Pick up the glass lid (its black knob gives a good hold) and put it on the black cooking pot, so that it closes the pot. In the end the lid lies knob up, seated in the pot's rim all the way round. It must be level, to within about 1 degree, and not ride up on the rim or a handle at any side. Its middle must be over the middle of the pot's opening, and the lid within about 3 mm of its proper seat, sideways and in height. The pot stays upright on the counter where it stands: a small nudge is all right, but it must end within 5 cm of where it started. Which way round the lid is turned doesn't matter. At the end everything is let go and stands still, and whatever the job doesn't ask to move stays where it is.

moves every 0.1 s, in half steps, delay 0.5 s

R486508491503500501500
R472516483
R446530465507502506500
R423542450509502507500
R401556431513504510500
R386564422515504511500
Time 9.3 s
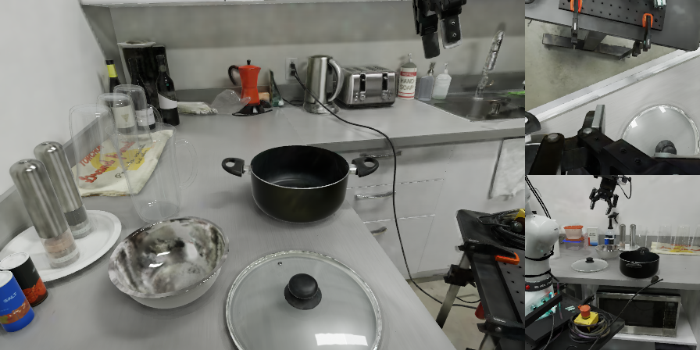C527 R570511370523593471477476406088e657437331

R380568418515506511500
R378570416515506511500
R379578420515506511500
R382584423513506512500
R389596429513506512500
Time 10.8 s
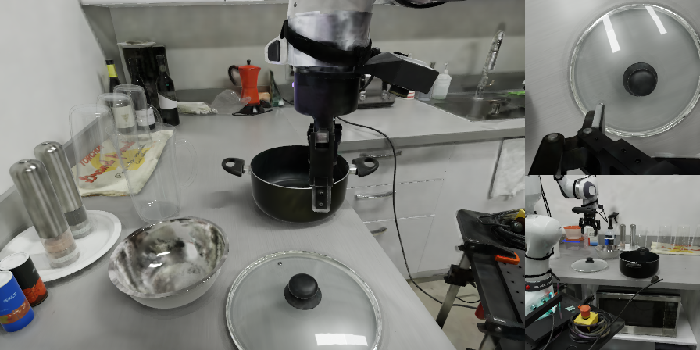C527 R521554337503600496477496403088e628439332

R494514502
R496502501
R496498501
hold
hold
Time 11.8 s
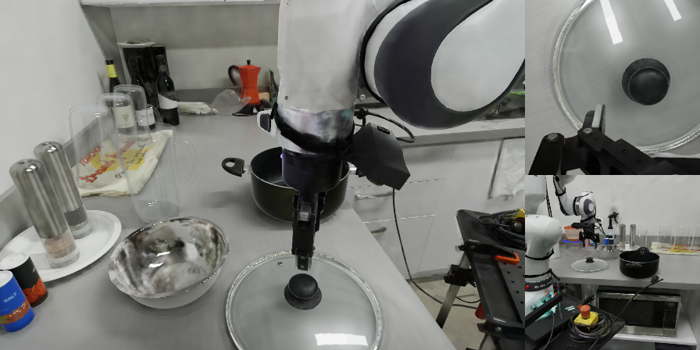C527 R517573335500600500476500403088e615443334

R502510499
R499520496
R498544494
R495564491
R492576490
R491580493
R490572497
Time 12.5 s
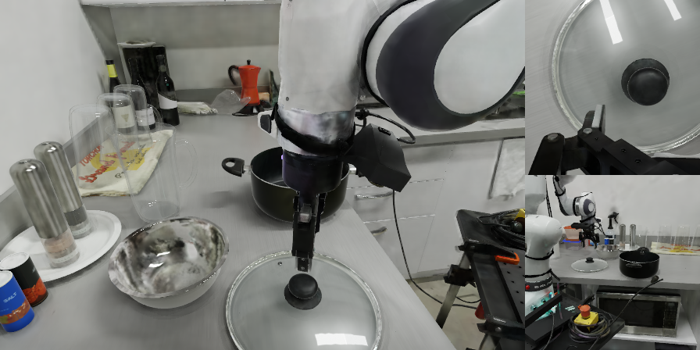C527 R517574335500600500476500403088e614443334

R491562499
R491548504
R491538504
R490524506
R490514506
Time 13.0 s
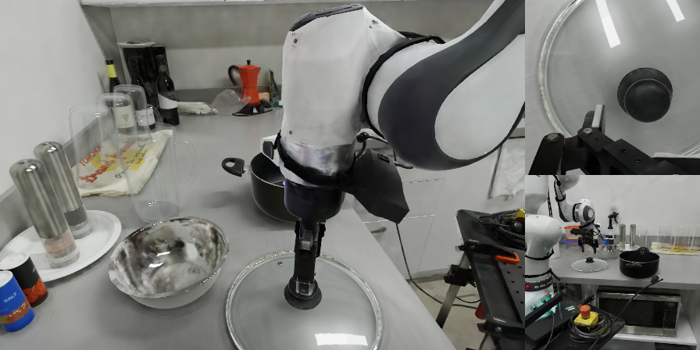C527 R517584333500600500476500403088e610445334

R490508508
R490506508
R490506508
R490506506
R491506504
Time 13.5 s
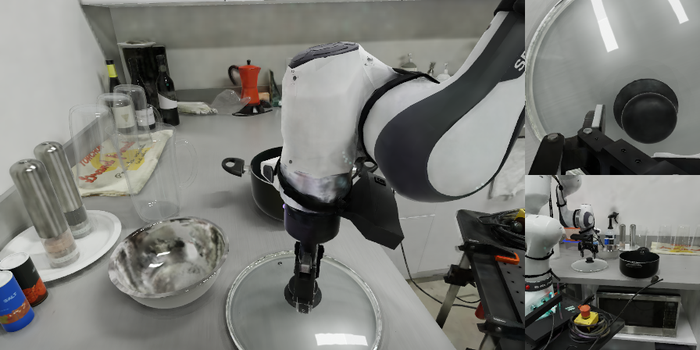C527 R517591333500600500476500403088e605448335

R494504500
R498504501
R500500500
hold
hold
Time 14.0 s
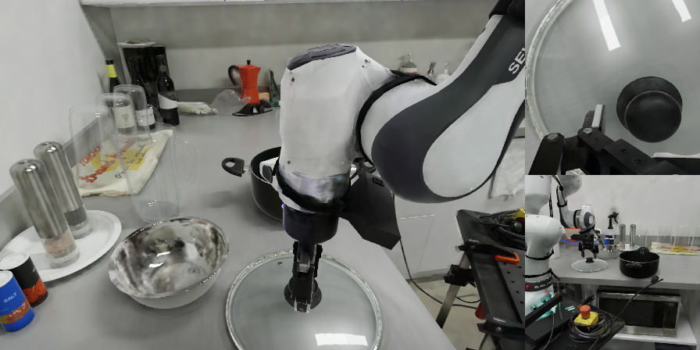C527 R516591334500600500476500403088e604448335

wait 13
R503498501499498498460
R503498501499498498460
R502498499500498500460
R500500500500498500460
R500500500500498500460
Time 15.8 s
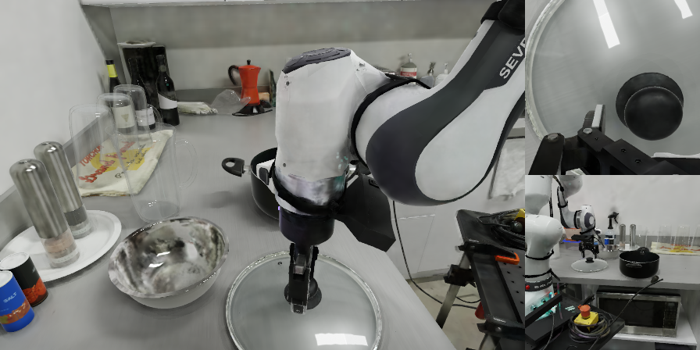C527 R516592334500600500476500403088e603449335

R502502499500500500460
R502502499500500500460
R500502500500500500460
R500502500500500500460
hold
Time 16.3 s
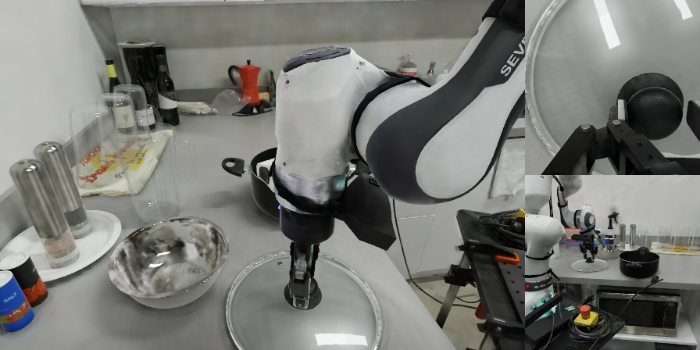C527 R516592334500600500476500403047e603449335

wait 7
R504490499
R507478497
R517452494
R524428491
R528392489
R527364487
R522332490497504503490
R516312492498506505490
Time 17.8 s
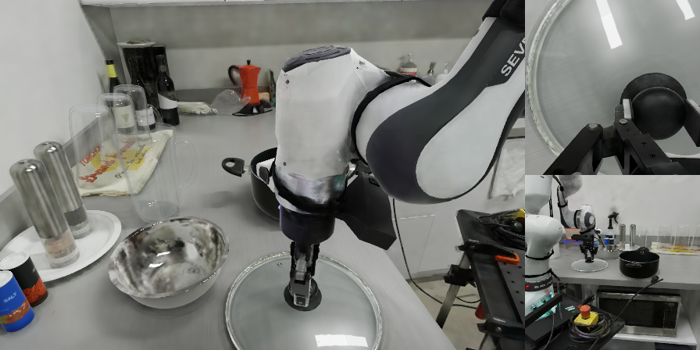C527 R516591334501600501476501403047e604448335

R512320530498508505490
R508334565498510505490
R503386614495512504490
R500432650495514504490
R496470669494516502490
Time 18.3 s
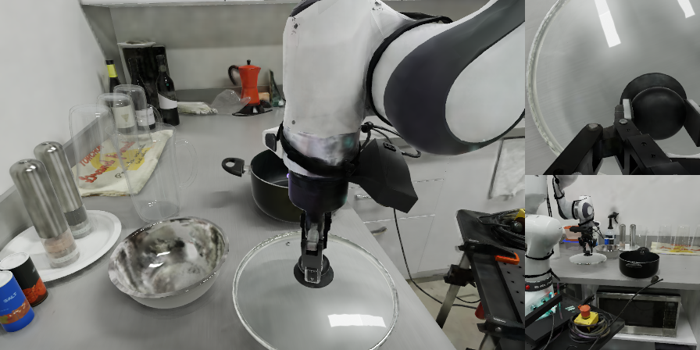C527 R520576333503600501476502403047e615443333

R493490672494514502490
R487494668496514501490
R480494666497514503490
R474492666497514503490
R473492669497512503490
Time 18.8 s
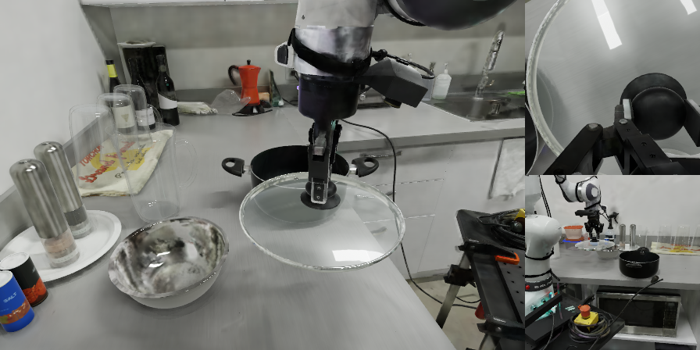C527 R523554350501600502469502405047e629438334

R473492663497512503490
R472492656497512503490
R471490636497510503490
R470490617497508503490
R468488589497504503490
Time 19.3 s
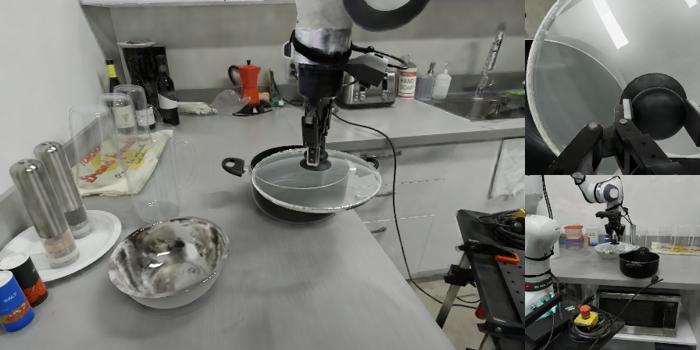C527 R526556383502600502461502408047e625440340

R469486570
R470484544
R473482525
R475482514
R478480509
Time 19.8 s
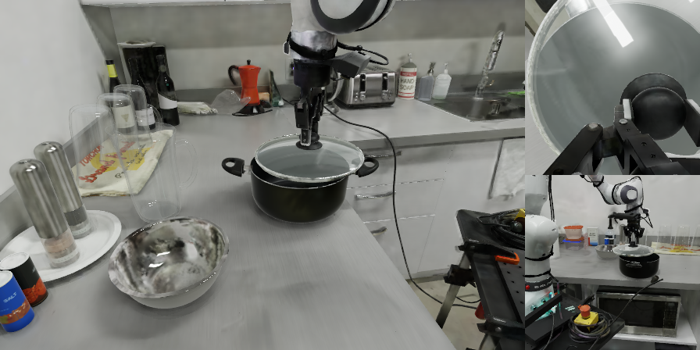C527 R527557410502600502455502411047e618444348

R479480508
R479480506
R483484506
R488490507
R495496504
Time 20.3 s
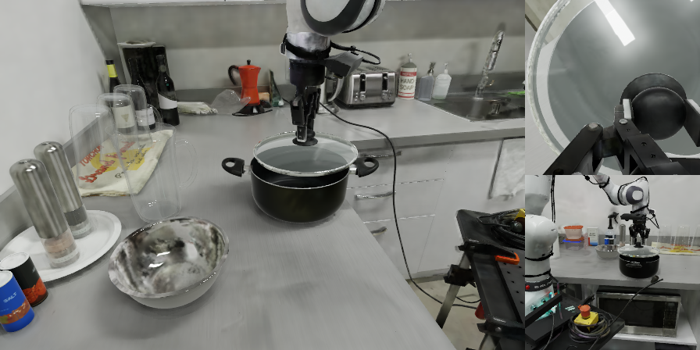C527 R526558416502600502455502411047e614446351

hold
hold
hold
hold
hold
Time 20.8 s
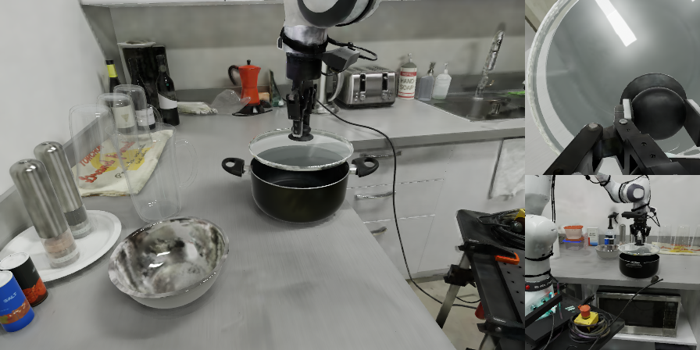C527 R523555417500600500454500411047e614446351

hold
R498512501497500499490
R496524501496500495490
R499534503495500493490
R497542503497500493490
R495540504
R495536504
R491526505
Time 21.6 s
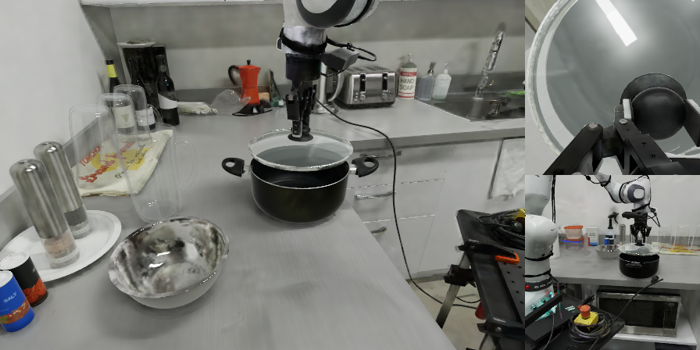C527 R523556417501600500454500411047e613447351

R488518507
R486512508
R486510508
R488512507
R490514506
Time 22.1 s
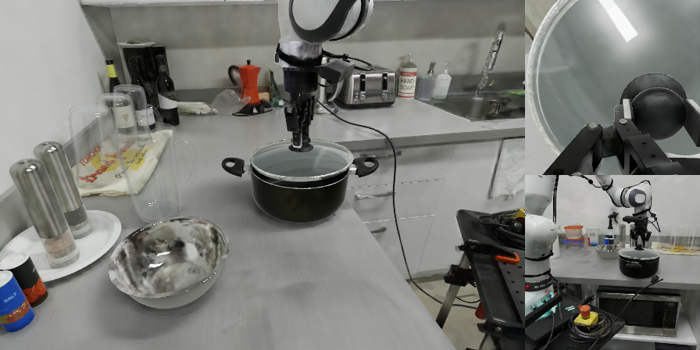C527 R523563417505600498454500411047e609449353

R491516505
R493518503502500506490
R496520501503500507490
R498524501505500509490
R500524500505500509490
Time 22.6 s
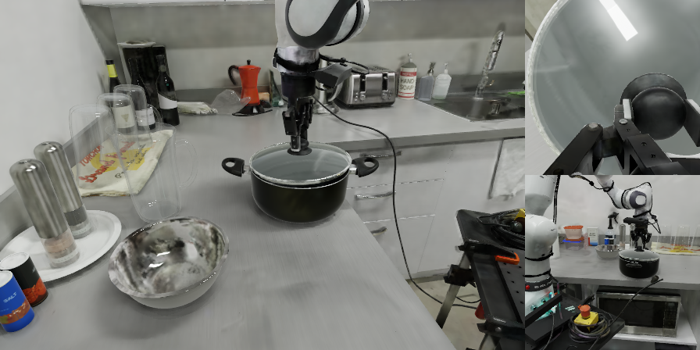C527 R523565417505600497454500411047e608450354

R504522499505500507490
R503518497
R503516497
R503514497
R503514497
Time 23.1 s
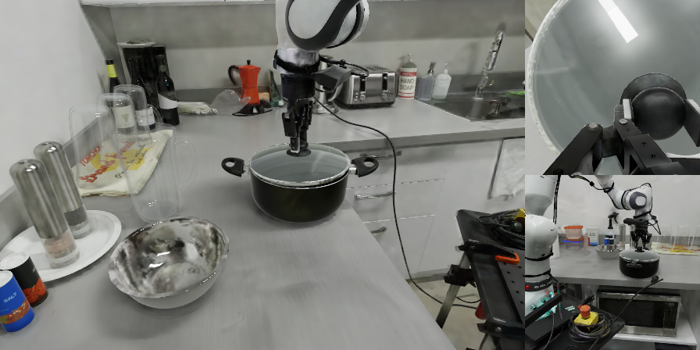C527 R522566418504600498454500411047e607451354

R503514497
R503512497
R503512497
R503512497
R503512497
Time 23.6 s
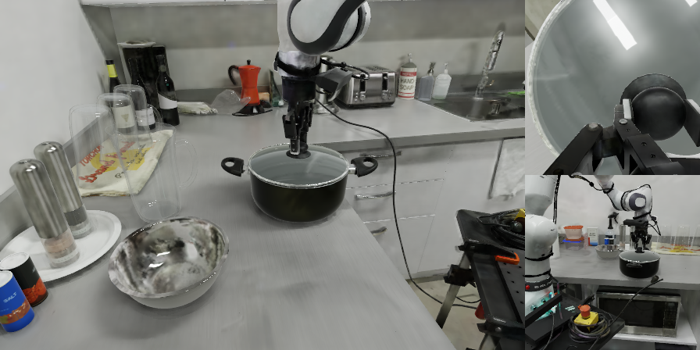C527 R522567418503600498454500411047e608450354

R503512497
R503512497
R503512497
R503510497499500496529
R503508497499500496529
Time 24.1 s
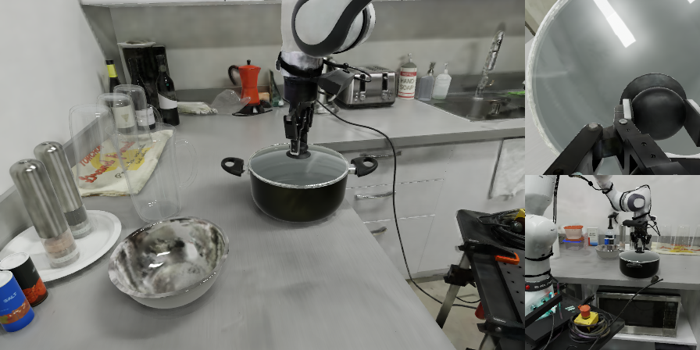C527 R522567418501600500454500411047e609450353

R503504497499500496540
R500498500499500498534
R496482501500500500525
R497468503501500502515
R497440503501500502506
R498416501
